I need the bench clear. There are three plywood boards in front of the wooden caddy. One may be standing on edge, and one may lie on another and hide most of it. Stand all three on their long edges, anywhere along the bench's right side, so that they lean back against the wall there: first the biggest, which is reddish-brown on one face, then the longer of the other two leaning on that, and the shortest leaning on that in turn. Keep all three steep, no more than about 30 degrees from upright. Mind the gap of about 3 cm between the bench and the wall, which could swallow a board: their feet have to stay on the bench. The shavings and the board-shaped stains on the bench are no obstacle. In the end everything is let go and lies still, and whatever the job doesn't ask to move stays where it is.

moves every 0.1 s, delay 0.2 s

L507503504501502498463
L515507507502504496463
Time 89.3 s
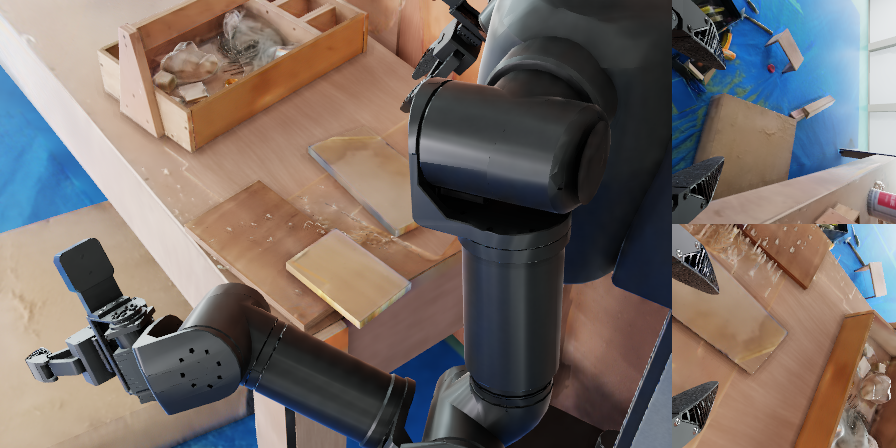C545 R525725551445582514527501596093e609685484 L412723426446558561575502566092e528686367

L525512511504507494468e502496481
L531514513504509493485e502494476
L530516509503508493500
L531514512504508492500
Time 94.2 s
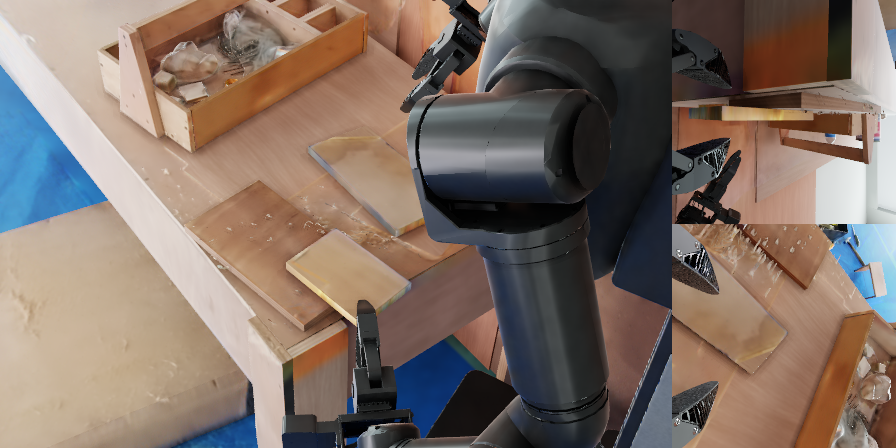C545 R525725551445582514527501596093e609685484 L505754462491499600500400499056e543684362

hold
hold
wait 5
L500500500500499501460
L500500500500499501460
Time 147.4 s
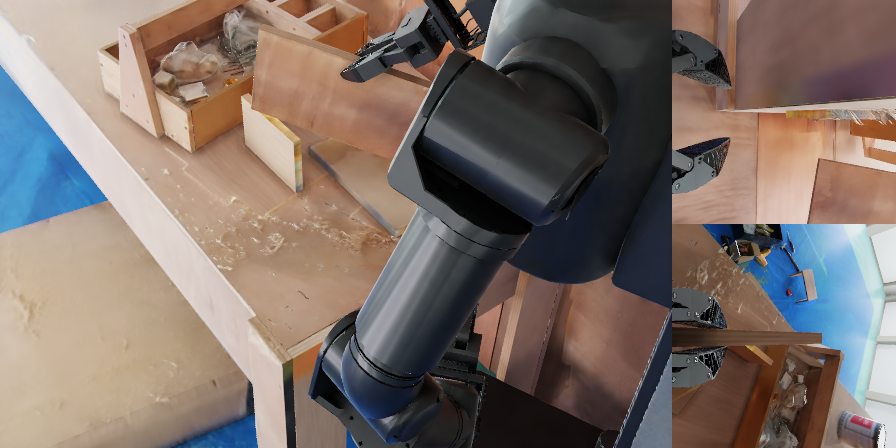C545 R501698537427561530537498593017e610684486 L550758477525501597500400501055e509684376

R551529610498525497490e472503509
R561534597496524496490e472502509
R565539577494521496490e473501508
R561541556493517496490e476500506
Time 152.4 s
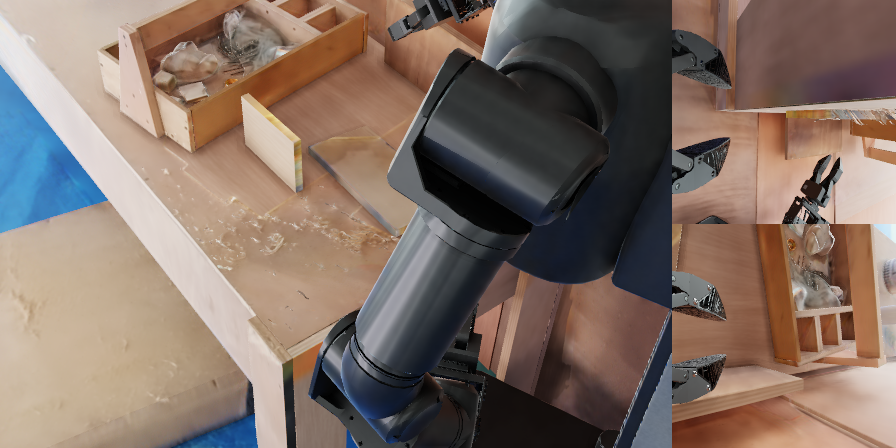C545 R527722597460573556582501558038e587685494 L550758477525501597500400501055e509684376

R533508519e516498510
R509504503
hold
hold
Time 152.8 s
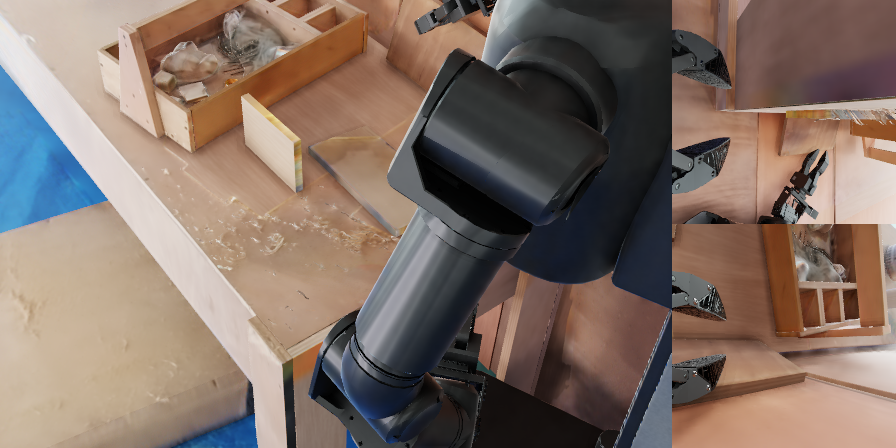C545 R539724606461573556582500557038e593684498 L550758477525501597500400501055e509684376

hold
R500500501501499499500e501500501
R497498505503497498500e502500501
R493497509506494497500e502500501
R489497512509491496500e503500501
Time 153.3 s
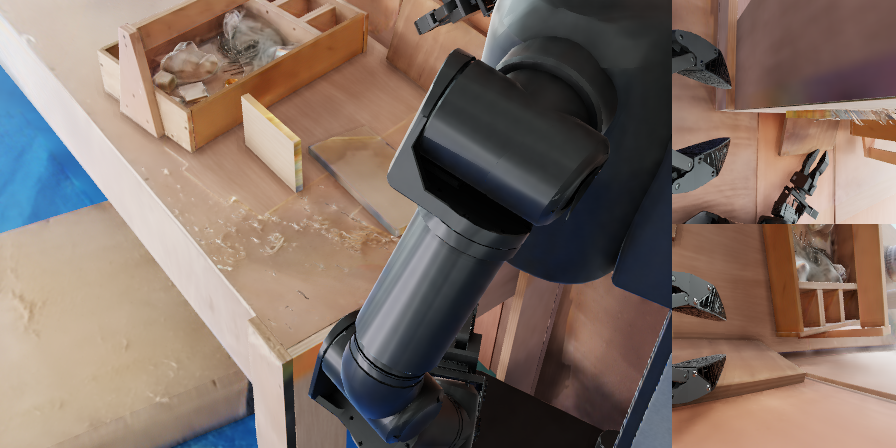C545 R539724606461572557581499558038e594684498 L550758477525501597500400501055e509684376

R485497511511488494500e504500500
R481498508512485491500e505500501
R476501502513481489500e506499501
R471505496513477488500e506500501
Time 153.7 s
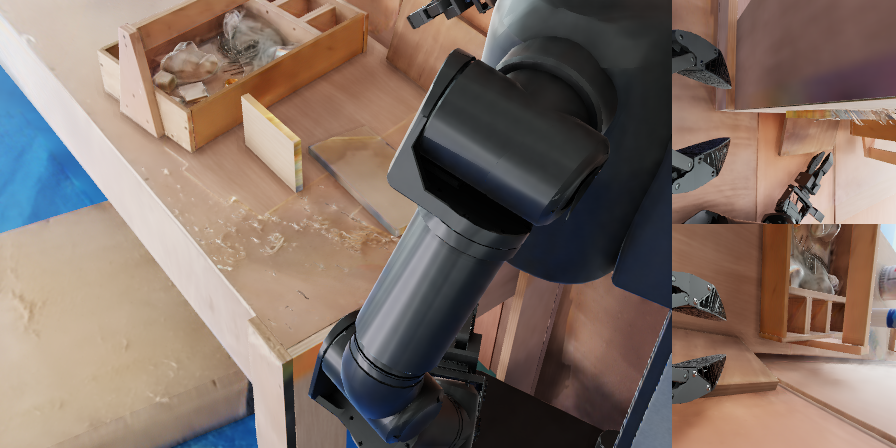C545 R534721612457567561572484568038e595684499 L550758477525501597500400501055e509684376

R469512487512474485500e506500501
R469518479511472483500e506499501
R470525471509471482500e506499501
R475532465507472481500e506499501
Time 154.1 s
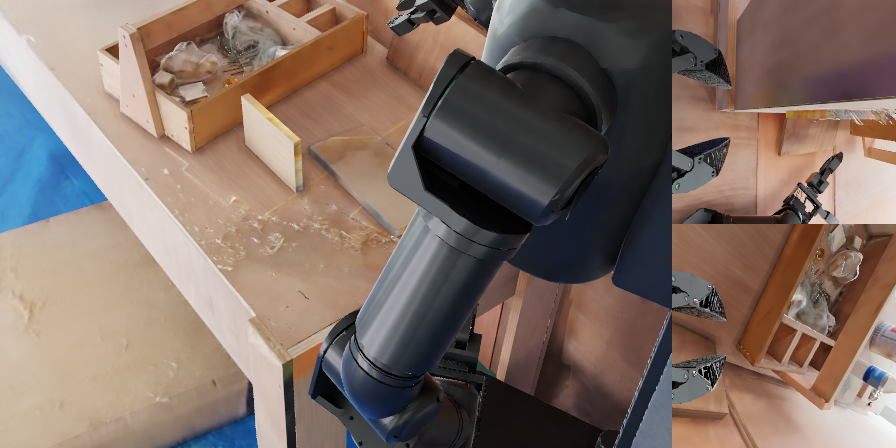C545 R522722610449564557540459582038e597683499 L550758477525501597500400501055e509684376

R481536461505472481500e506499501
R487538459504474481500e506499501
R495537463503477482500e505499500
R498533466502480485500e504500500
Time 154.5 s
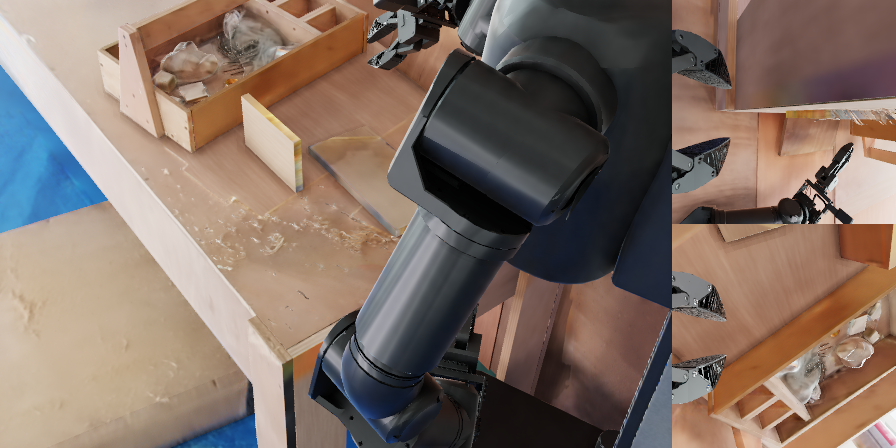C545 R512734596446573543492445583038e599683500 L550758477525501597500400501055e509684376

R503525476501486489500e503500500
R503516485500492493500e502500500
R502507494500497497500e501500501
R501503498
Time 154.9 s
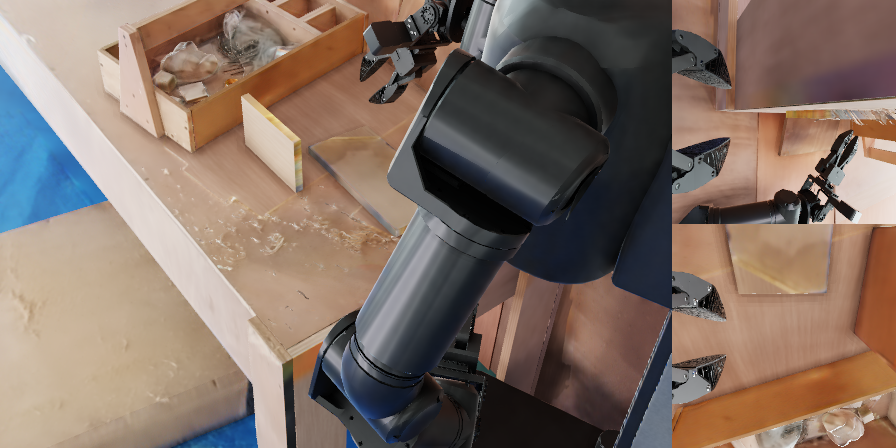C545 R511745584451581532463447576038e601683500 L550758477525501597500400501055e509684376

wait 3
R499500500e499500501
R494499502502497499500e496500503
R488496505505493498500e492499505
R481493507508491497500e488499507
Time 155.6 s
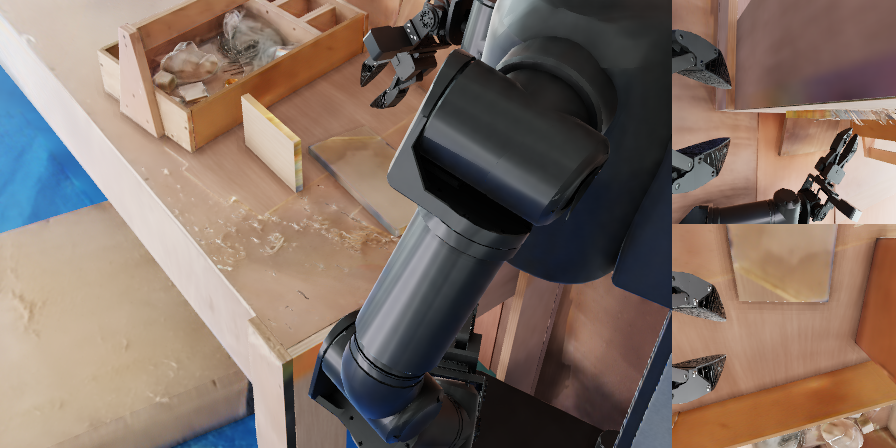C545 R511746583452582531460448575038e601683500 L550758477525501597500400501055e509684376

R477492508509489497500e484498509
R471492506510485496500e481497510
R469492506511483494500e478496512
R467493503512482493500e475495513
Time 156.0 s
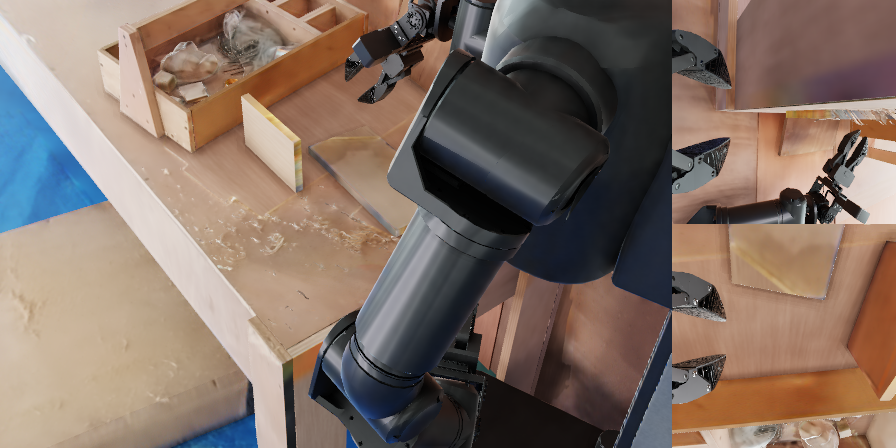C545 R504744585451581533446442561038e596682503 L550758477525501597500400501055e509684376

R466495500512480492500e474493513
R467498495511478491500e472491514
R470500494510477490500e471489515
R474503491508476488500e471488515
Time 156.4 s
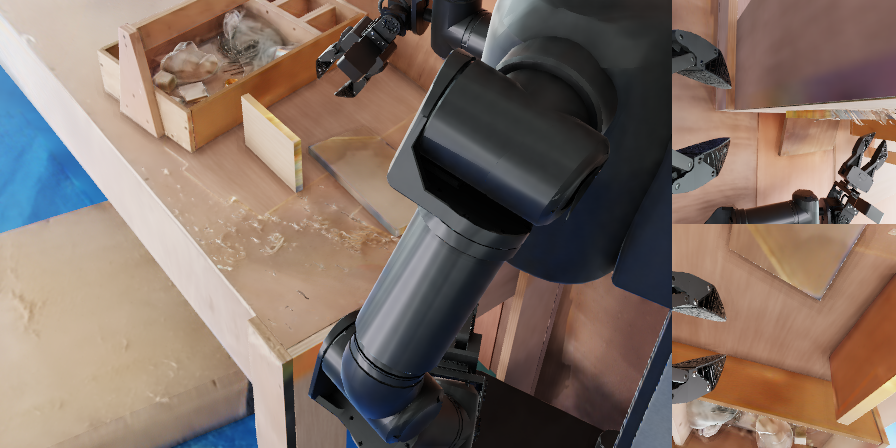C545 R491743586451581533425442532038e587680508 L550758477525501597500400501055e509684376

R480505489507477486500e471486515
R485505488507477486500e472485514
R492507486505477485500e474484513
R499507487504478485500e474483513
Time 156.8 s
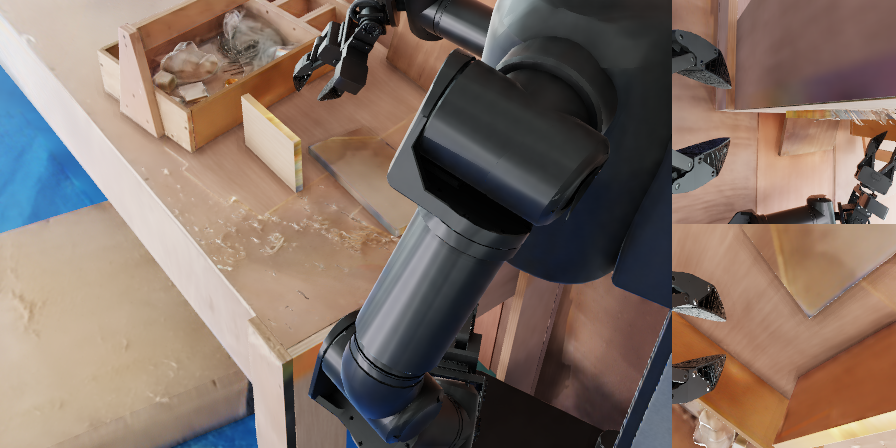C545 R484745581457586527410456497038e576675514 L550758477525501597500400501055e509684376

R504505489503480485500e476483511
R509504489501482485500e478482511
R512501490501484485500e480483510
R514499492500486487500e483484508
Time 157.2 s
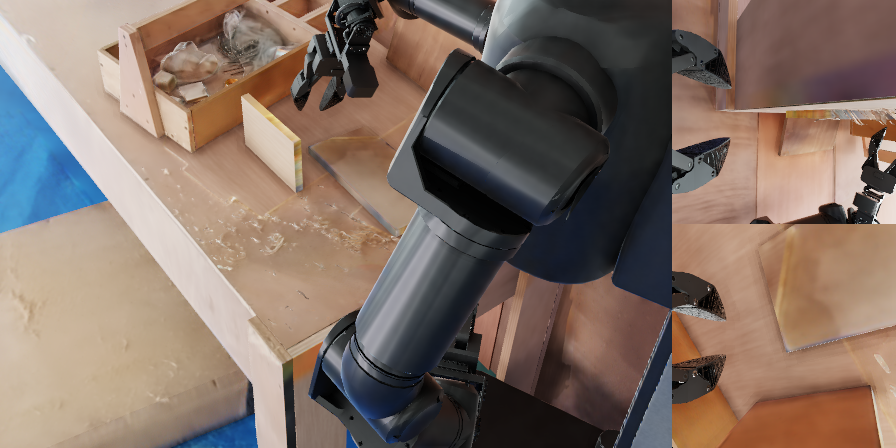C545 R486750576471594520408479466038e567669519 L550758477525501597500400501055e509684376

R515499494500488488500e486486507
R513497496500491491500e488488505
R510497497500493493500e491491504
R505498498499496496500e494493503
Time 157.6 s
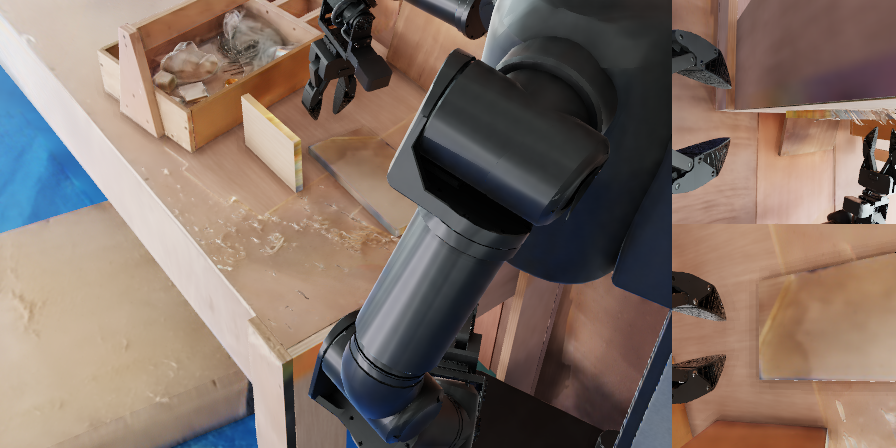C545 R493750573486598516414496449038e561663522 L550758477525501597500400501055e509684376

R500498499e496496501
R499498500
R498499499
R498500499
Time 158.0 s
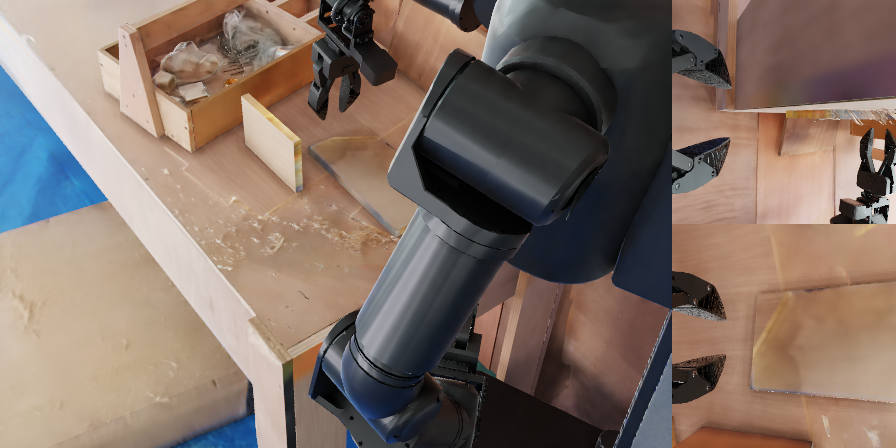C545 R495750572491599514417500444038e559661523 L550758477525501597500400501055e509684376

hold
hold
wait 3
R500506500500500500523
R500512500500500500523
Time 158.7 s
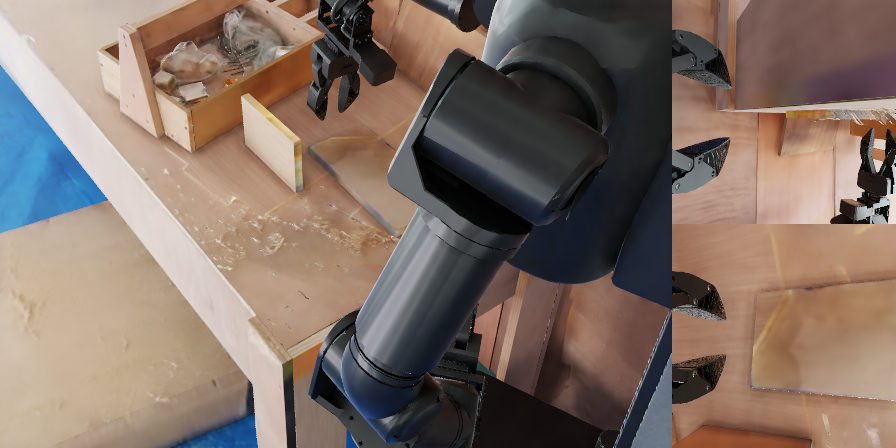C545 R495750572490599514417500444038e558661523 L550758477525501597500400501055e509684376

R502514500500500499517
R503514502500500499506
R502514502
R503514501e501496505
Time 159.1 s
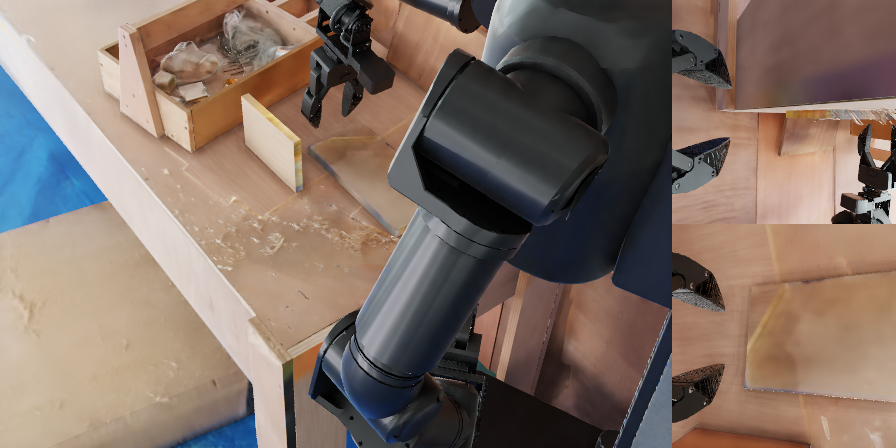C545 R494754572490599514417499444059e558660523 L550758477525501597500400501055e509684376

R502511501e502497504
R508508498
R509505492
R507504493
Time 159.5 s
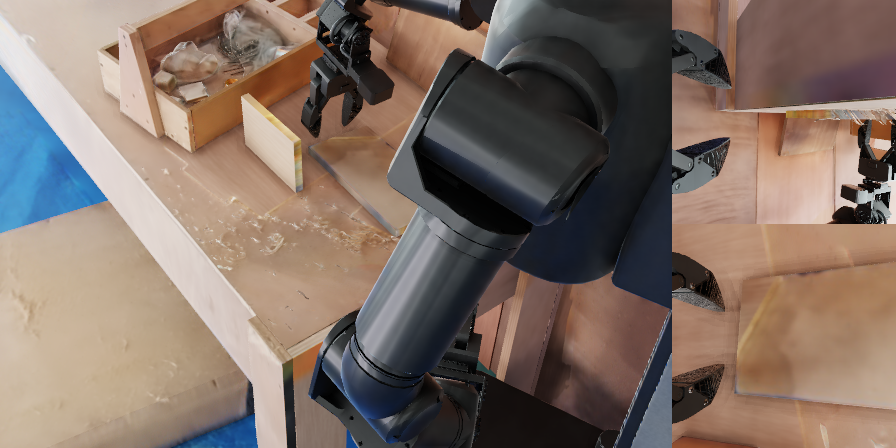C545 R494759571490599514417500444060e557658525 L550758477525501597500400501055e509684376

R507503492
R506500490
R509501487
R510502485e521516494
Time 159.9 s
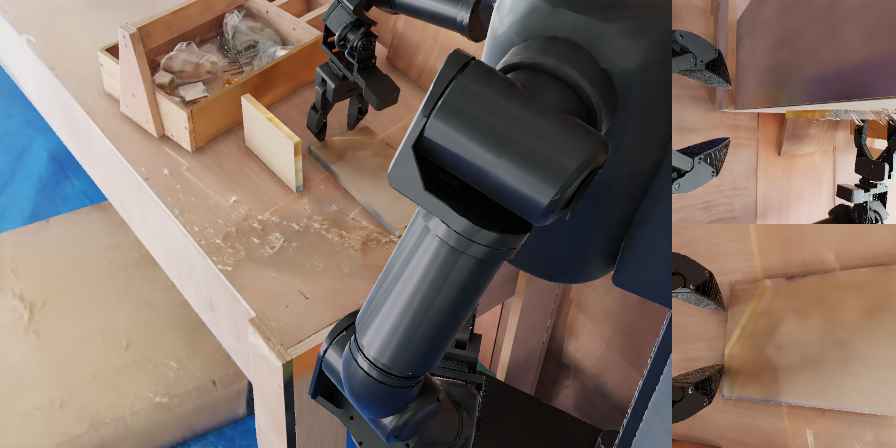C545 R497760569491598515417500444060e561663522 L550758477525501597500400501055e509684376

R507503489e516509498
R510504493
R511502490
R513503486
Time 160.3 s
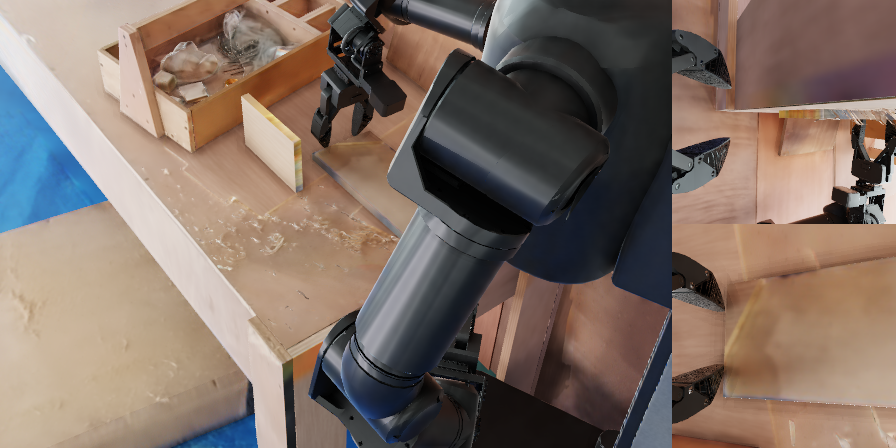C545 R499759564490598514417499445060e567668520 L550758477525501597500400501055e509684376

R511503485
R510503486
R510503486e518508497
R511503485e520507498
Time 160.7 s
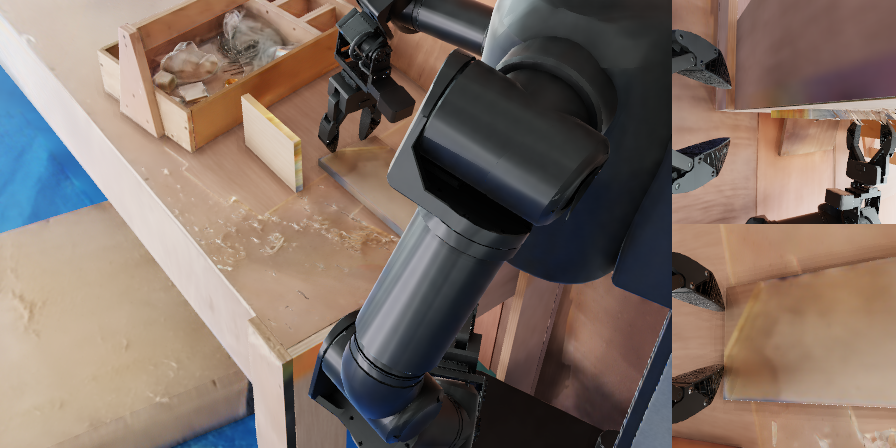C545 R502759560490598515417500445060e572672517 L550758477525501597500400501055e509684376

R514503487
R513504486
R510503488
R509502487
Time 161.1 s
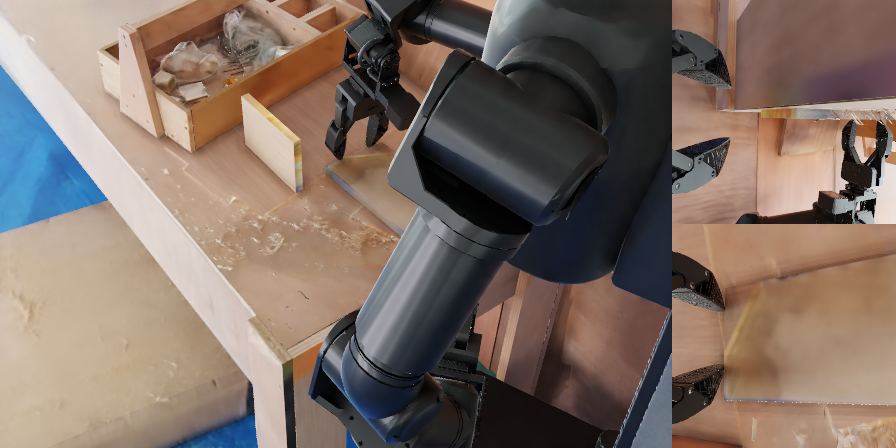C545 R506759555490598515417500445060e577675515 L550758477525501597500400501055e509684376

R510501486e517506495
R510502485e519505496
R512502487
R511503487
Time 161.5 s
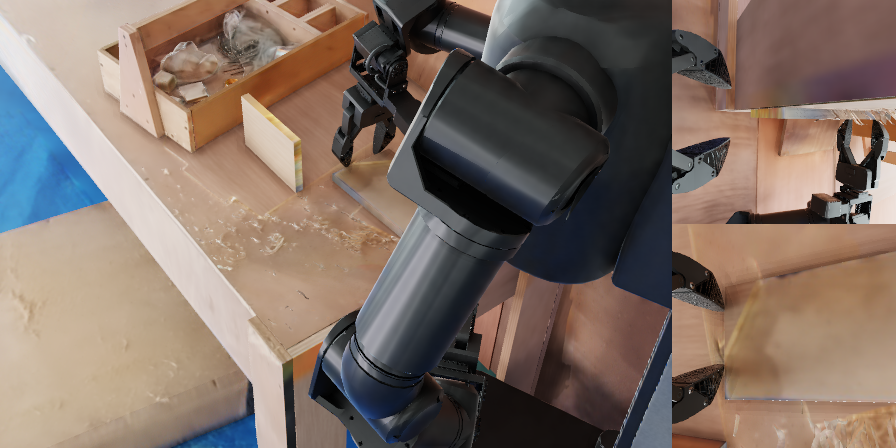C545 R508759551490598514417499445060e582677512 L550758477525501597500400501055e509684376

R511503487
R511503485
R511503484
R510503486e516503496
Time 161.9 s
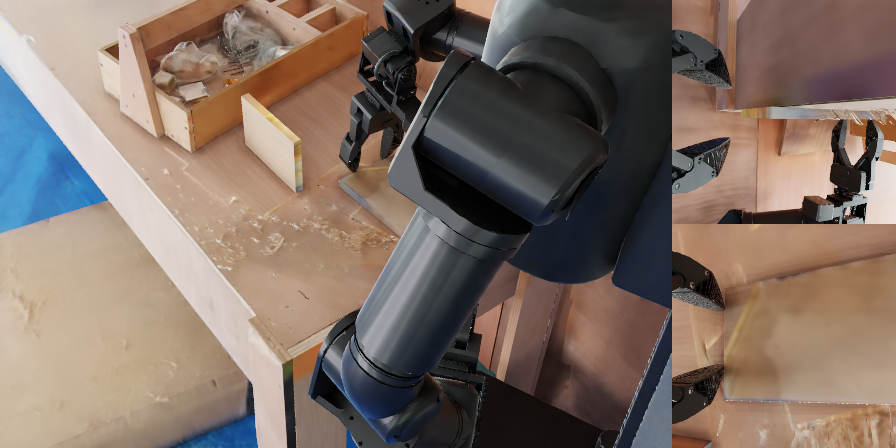C545 R512759547490598515417500445060e587679510 L550758477525501597500400501055e509684376

R508503489e514501500
R508503493
R504500497
R502498501
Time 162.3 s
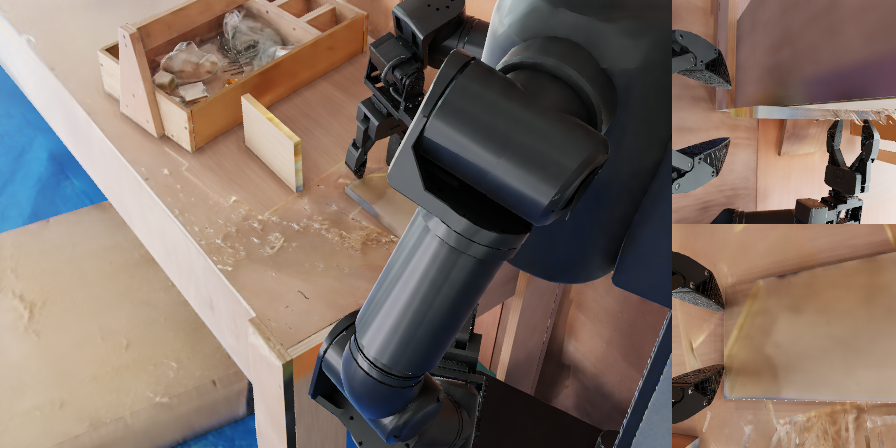C545 R514759543490598514417499445060e591680509 L550758477525501597500400501055e509684376

R501493502
R500487503
R499484503
R497483503e504498506
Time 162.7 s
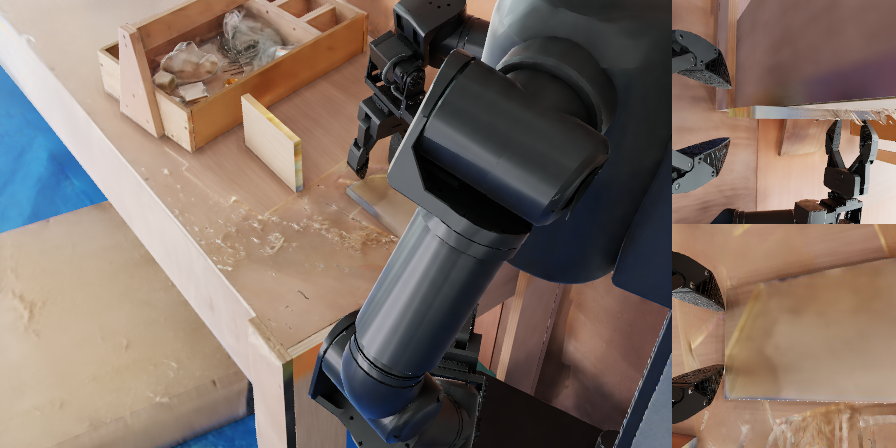C545 R515758542491599514417500444060e591680509 L550758477525501597500400501055e509684376

R498486502e504497506
R500486503
R500485501
R499484501
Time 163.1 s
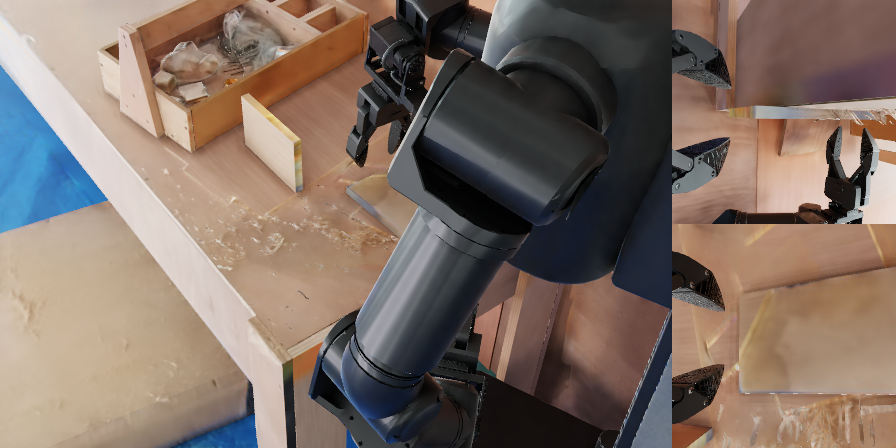C545 R514752543491599514417500445060e591679510 L550758477525501597500400501055e509684376

R499486501
R499492501e505498505
R499496501e505498505
R501498502
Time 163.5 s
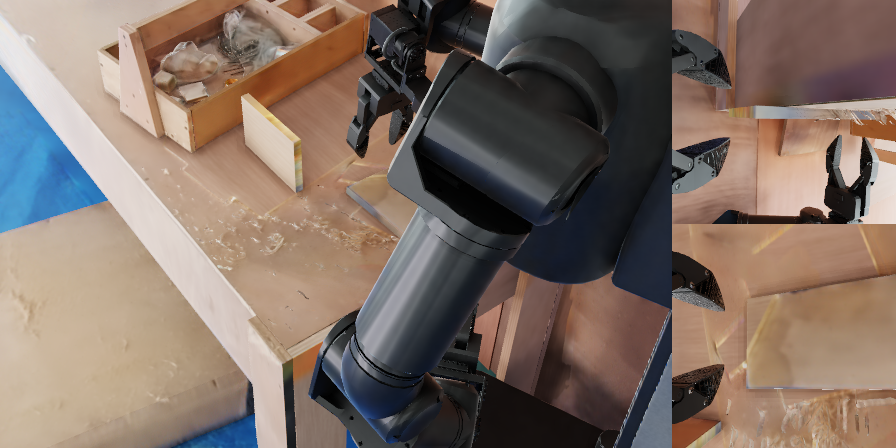C545 R514747543491599514417500445060e591679511 L550758477525501597500400501055e509684376

R500499500
hold
hold
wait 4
R496497499499501502500e500499501
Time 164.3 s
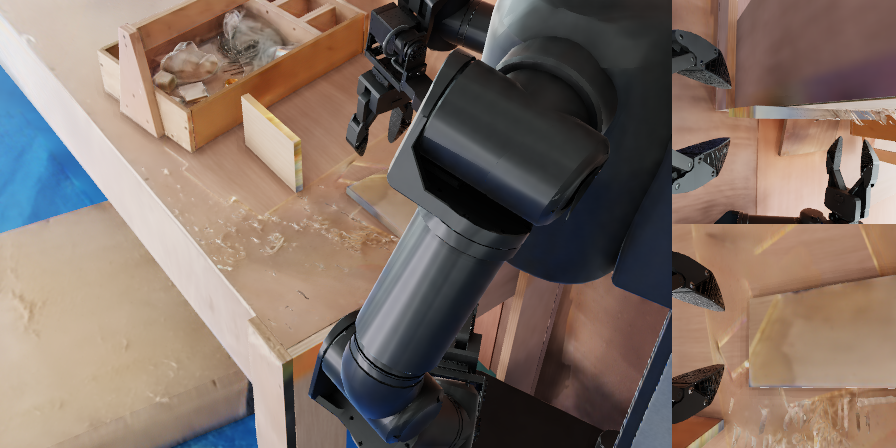C545 R514746543491599514417500444060e592678512 L550758477525501597500400501055e509684376

R484489497496504505500e497498505
R469478494492508508500e493495510
R458467492488512511500e489492514
R454460490484514512500e488490517
R454455488481515511500e487487519
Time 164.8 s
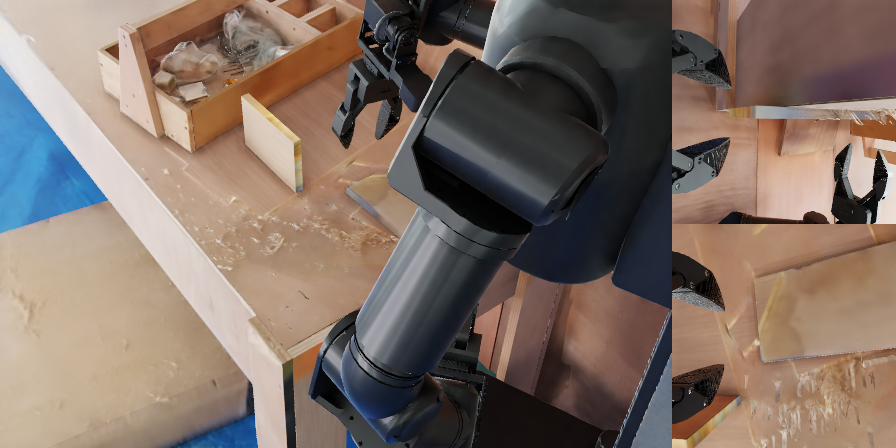C545 R505740541483598506413488453060e591677515 L550758477525501597500400501055e509684376

R458452488479515509500e486486519
R464452488479514506500e487485518
R470456490480513504500e489486517
R477463491483510502500e491487515
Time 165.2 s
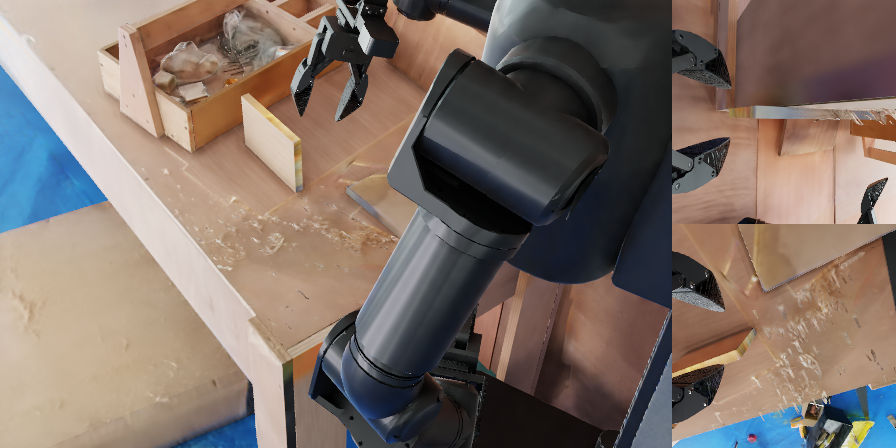C545 R488722535467593483409465481060e586672521 L550758477525501597500400501055e509684376

R485473493486508501500e493490511
R492484496492504500500e496494506
R497494499497501500500e498497503
R499498500
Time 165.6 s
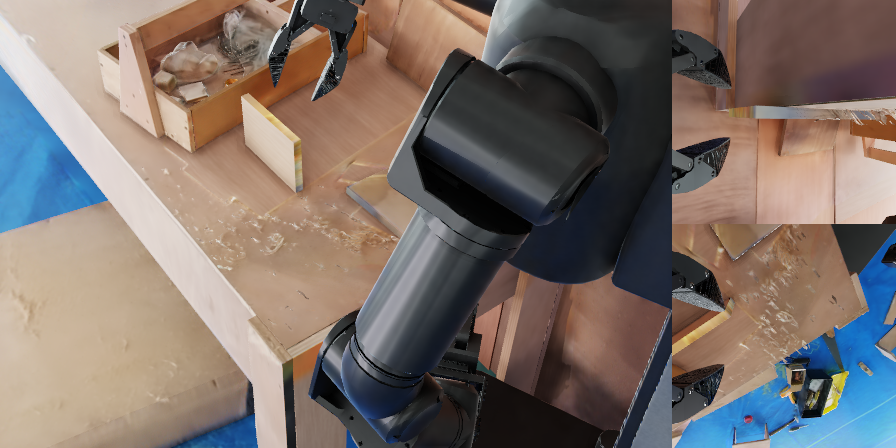C545 R479708531461586467408460502060e583668527 L550758477525501597500400501055e509684376

hold
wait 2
L500501517e506502514
L501502549e514504538
L500499560e517504546
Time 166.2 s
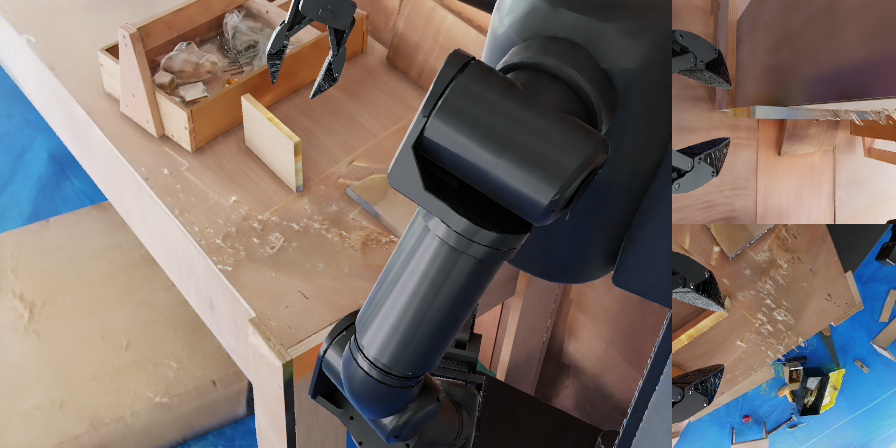C545 R479707531461586466408460503060e583667527 L550758478525501597500400501055e510684378

L498496536e510501527
L497501508
L498503499
L499502499
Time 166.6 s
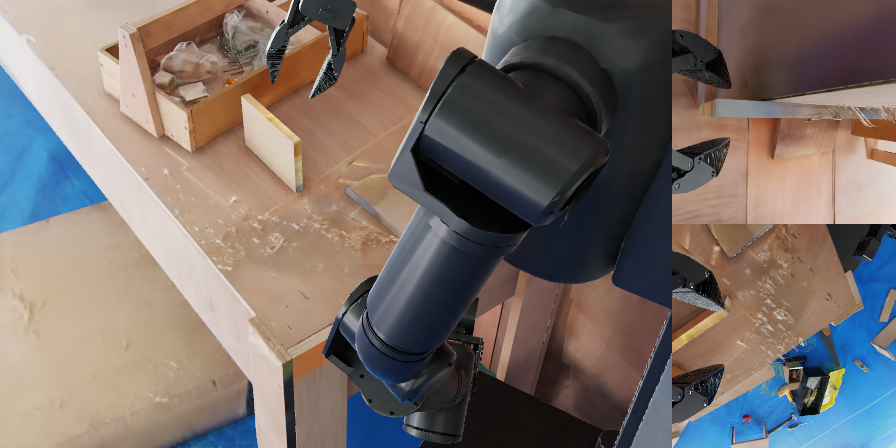C545 R479707531461586466408460503060e583667527 L551758494525500597500400500055e514685389

hold
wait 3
L500500500501500500460
L500500500501500500460
L500500501500500500460
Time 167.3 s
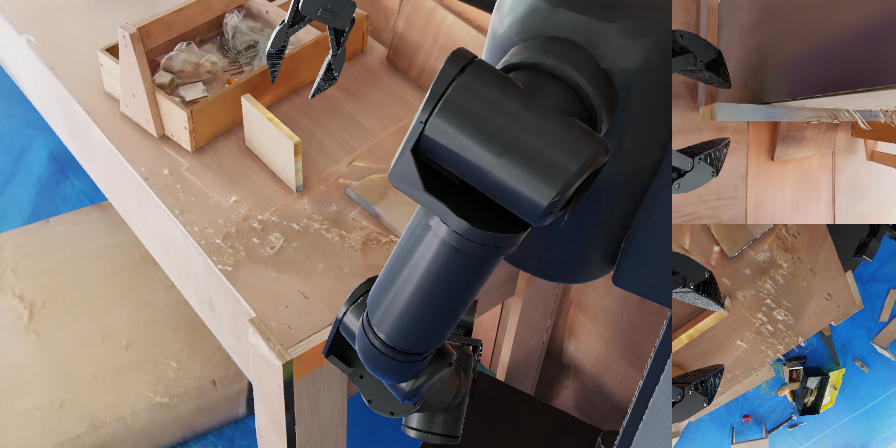C545 R479707531461586466408460503060e583667527 L551758493525500597500400500051e514685389

L500499501500500500471
L499499500500500500483
L499500500500500500484
L499500500500500500484
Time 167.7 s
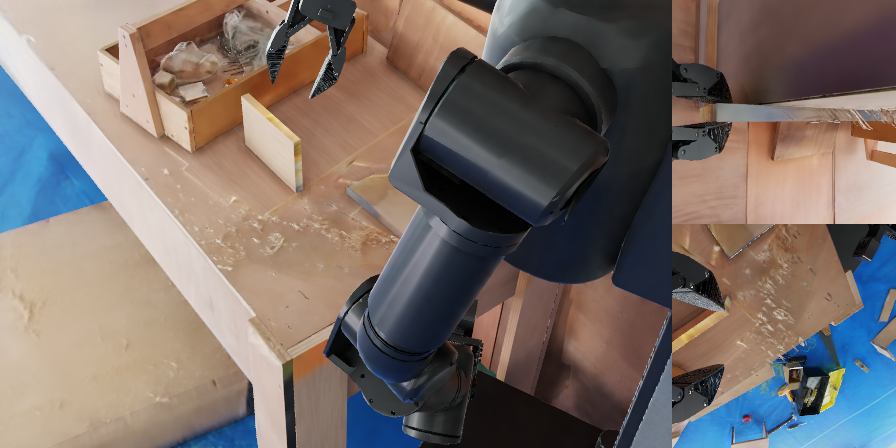C545 R479707531461586466408460503060e583667527 L551758494525500597500400500016e514685389

L499500500500500500484
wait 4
L499498500500502501490
L499495500500504502490
L498490499500510505490
L499485498500515508490
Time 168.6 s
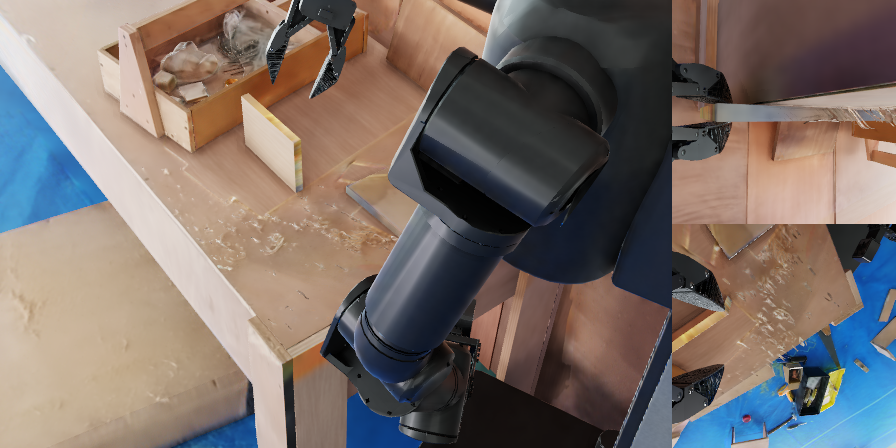C545 R479707531461586466408460503060e583667527 L550758494527501596501400501016e512684389

L495482497501516510490
L494481495501516511490
L494483491500515512490
L491484490500514513490
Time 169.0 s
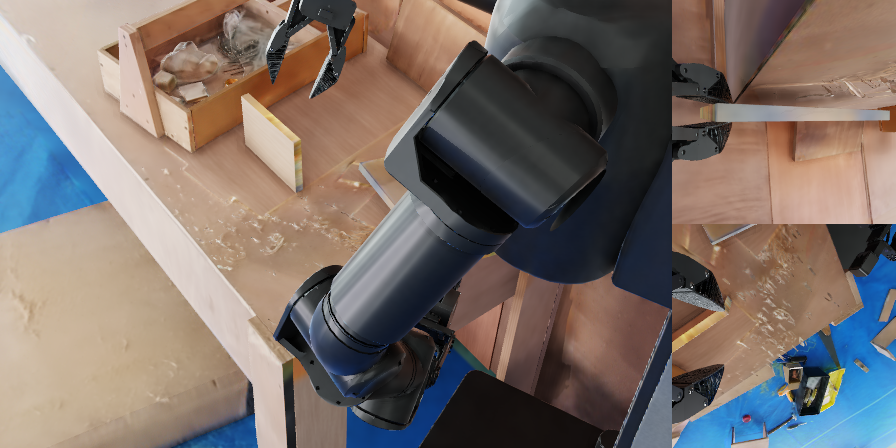C545 R479707531461586466408460503060e583667527 L548754492544506590513401501016e499680387

L488485492500513514490
L486484494501512515490
L482484499501511516490
L479485502500510516490
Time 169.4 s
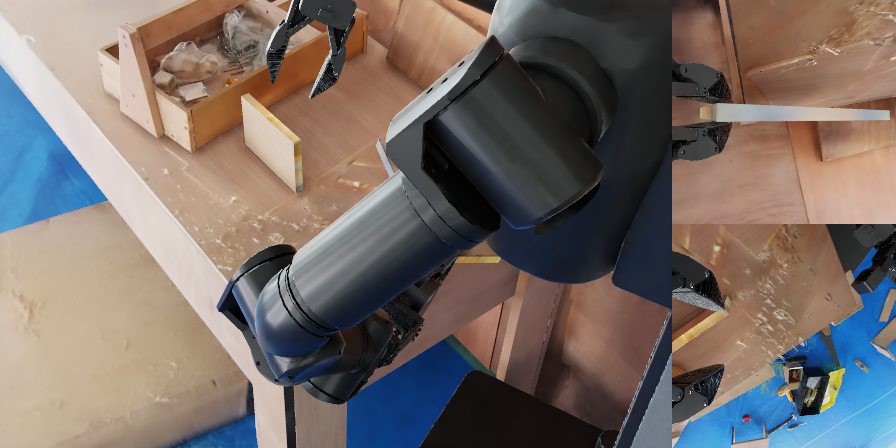C545 R479707531461586466408460503060e583667527 L544750488558518579532405498016e484671386

L476484504501509517490
L474484504501509518490
L473485503501508518490
L471485503501507518490
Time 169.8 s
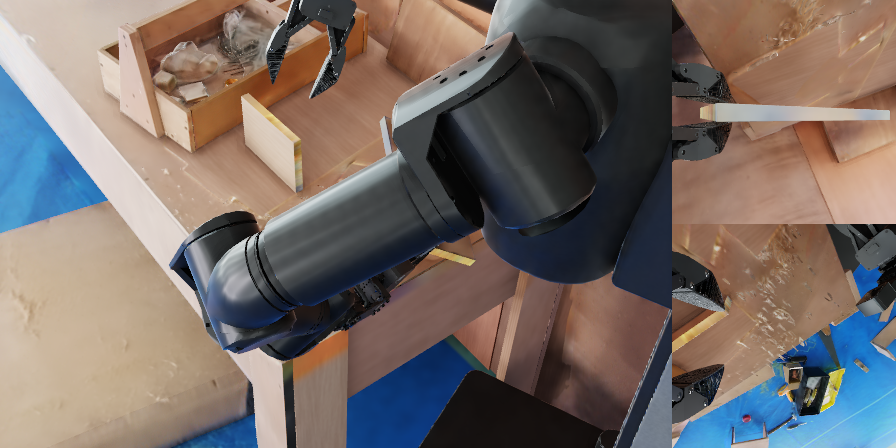C545 R479707531461586466408460503060e583667527 L533745488562536570556418492016e472659387

L470486502501506518490
L469485503502505518490
L468484504502504518490
L467483504502504518490
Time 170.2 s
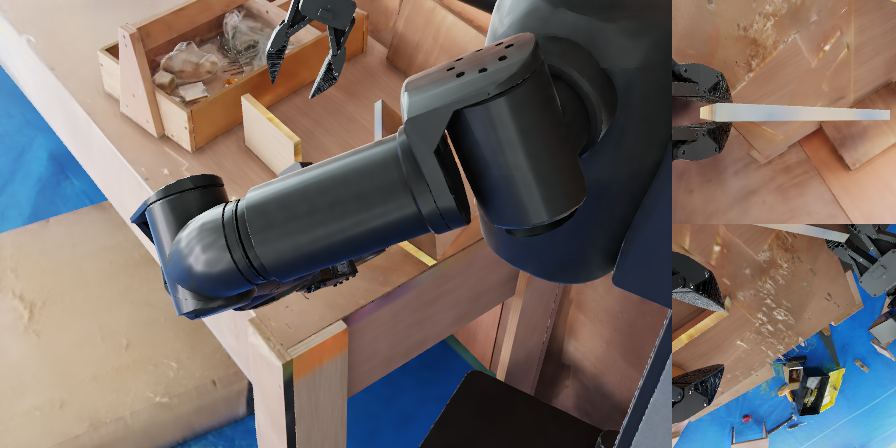C545 R479707531461586466408460503060e583667527 L522741489557549566573433487016e465649387

L480487503502503511490
L480488503501502510490
L474488501501503514490
L477487504502502512490
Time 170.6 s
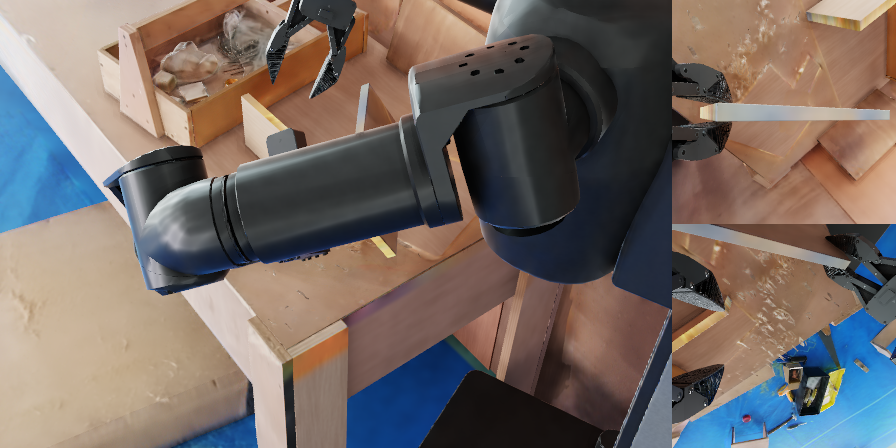C545 R479707531461586466408460503060e583667527 L510737490548560564585450483016e461640386

L478495500501502512490
L476503493499503516490
L471508490498503517490
L477510490498503515490
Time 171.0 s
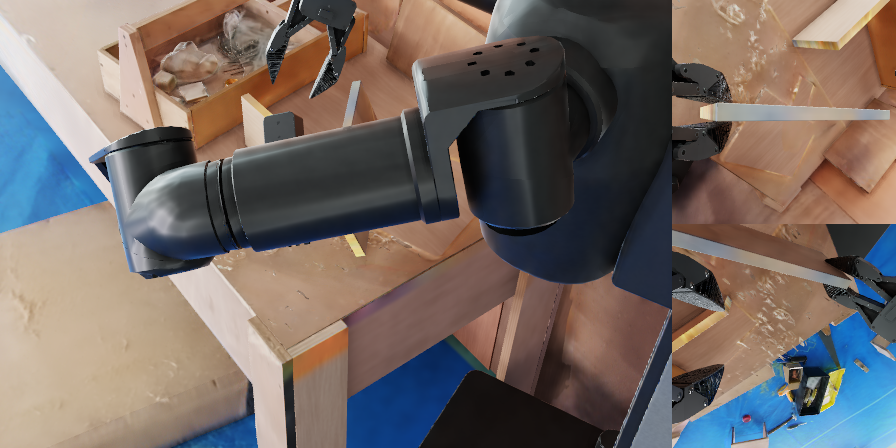C545 R479707531461586466408460503060e583667527 L500735489537568563593468480016e459634386

L485510492498502510490
L490507494498502508490
L489505496499502508490
L490504497499502507490
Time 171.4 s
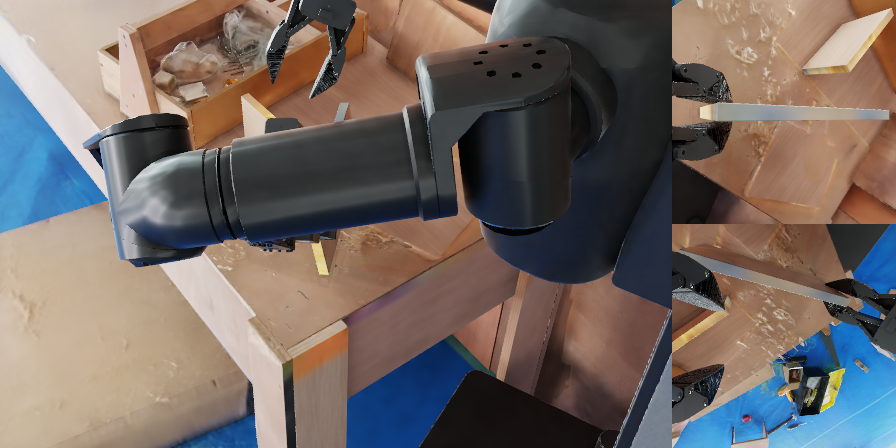C545 R479707531461586466408460503060e583667527 L490739485525576560596485478016e458630386

L495503498499502504490
L496501499500502504490
L495501499500501504490e500502498
L495501499500501504490
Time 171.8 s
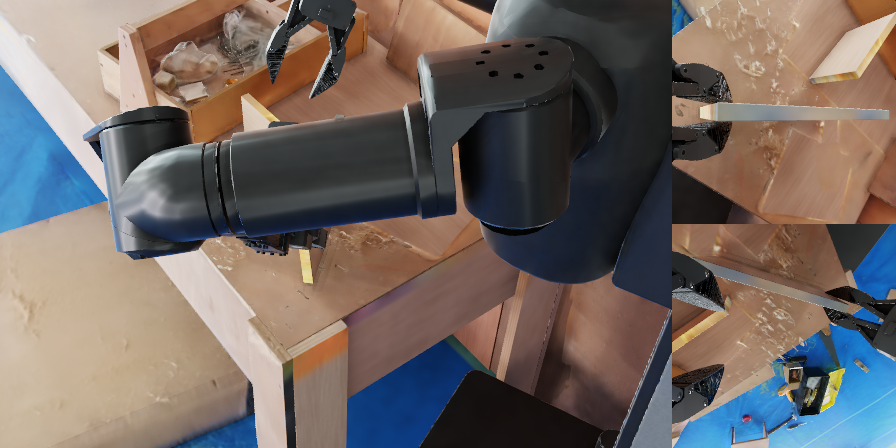C545 R479707531461586466408460503060e583667527 L486741483520579558597493477016e457629386

L496500500501501503490
L498499501
L498500501500500502490
L497500500500501502490
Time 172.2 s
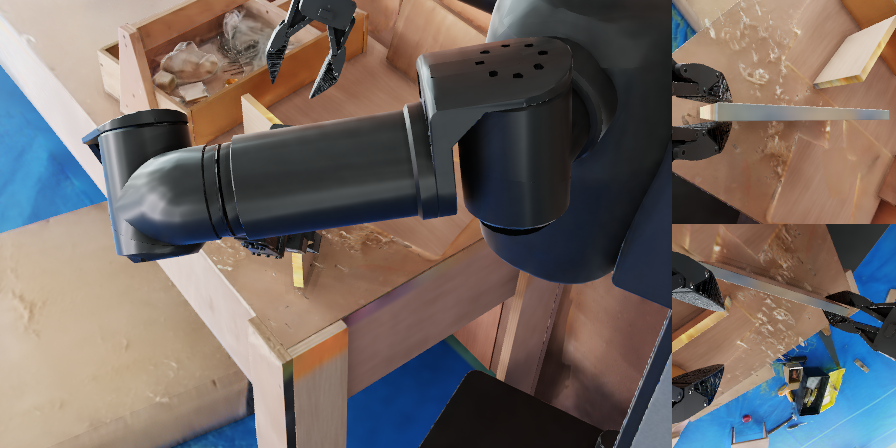C545 R479707531461586466408460503060e583667527 L483742482516580557597498476016e457630386

hold
L500499502
L500499502
L501498502
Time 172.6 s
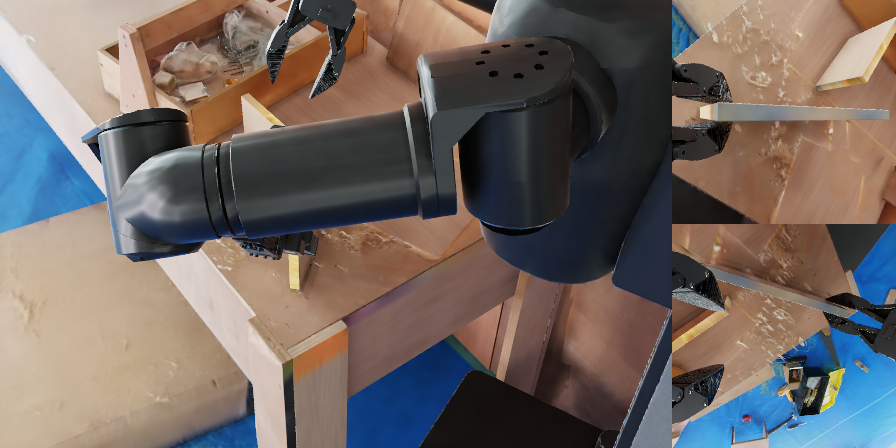C545 R479707531461586466408460503060e583667527 L482743482515581557597499475016e457629386

L502498502
L502498502
L501499502
L501499502
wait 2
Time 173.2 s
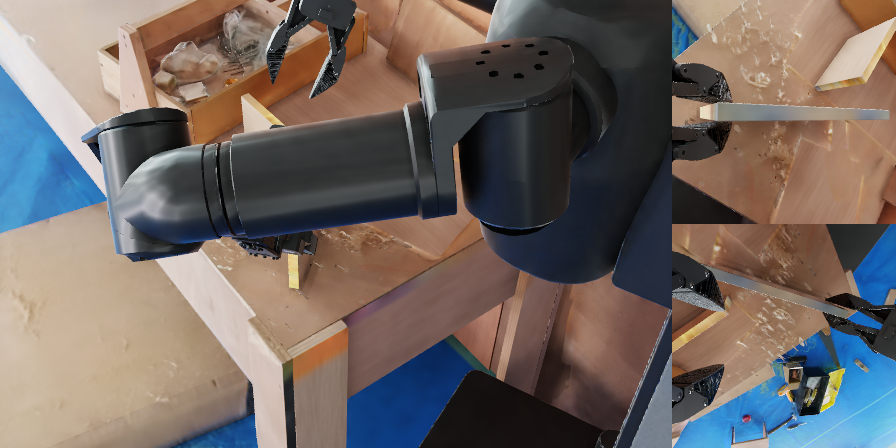C545 R479707531461586466408460503060e583667527 L482743482515581557597500475016e457629386

hold
L500500501500500500540
L500500500500500500540
L500501499500500501535
L500501498500500501517
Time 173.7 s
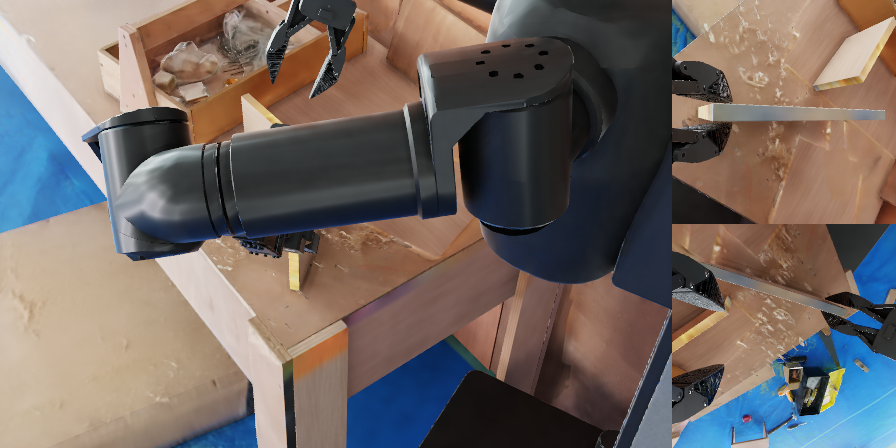C545 R479707531461586466408460503060e583667527 L482742483515581557597500475029e457629386

L500501498499500500505
L499502498
L499501498
hold
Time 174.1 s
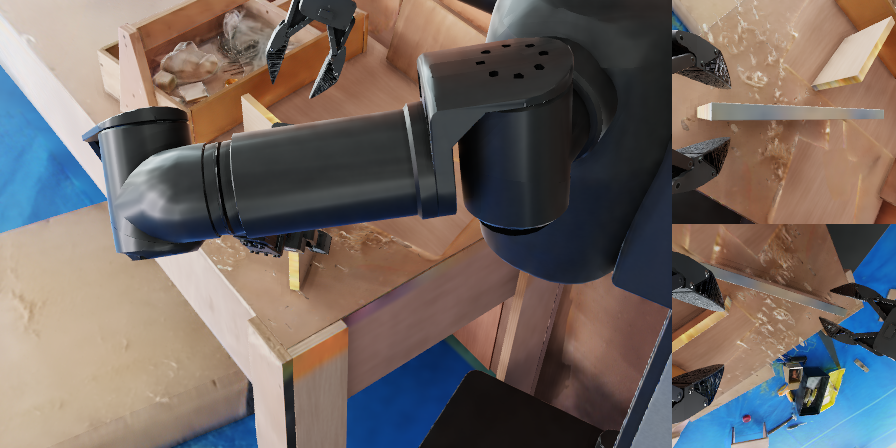C545 R479707531461586466408460503060e583667527 L482742483515581557597500475054e457629386

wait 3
L499498497
L499496494
L496493487
L495490482
